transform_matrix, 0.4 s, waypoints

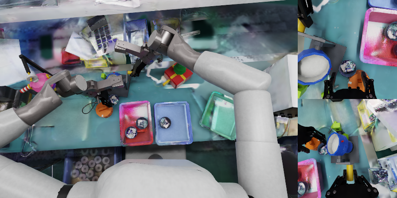R 479 113 118, -8 52 -85, 97 -14 -18, 18. L 361 225 86, 8 -27 -96, -97 -24 -1, 69. Camera 138 3 855, 27 4 -96, 1 -100 -4
right matrix: 0.215 0.973 -0.078 0.479 0.842 -0.145 0.519 0.113 0.494 -0.177 -0.851 0.118; gripper: 0.018
left matrix: 0.226 -0.971 0.081 0.361 -0.931 -0.239 -0.275 0.225 0.286 -0.013 -0.958 0.086; gripper: 0.069

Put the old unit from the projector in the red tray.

right gripper: 0.000
left matrix: 0.248 -0.966 0.071 0.362 -0.931 -0.258 -0.256 0.225 0.266 -0.003 -0.964 0.038; gripper: 0.070
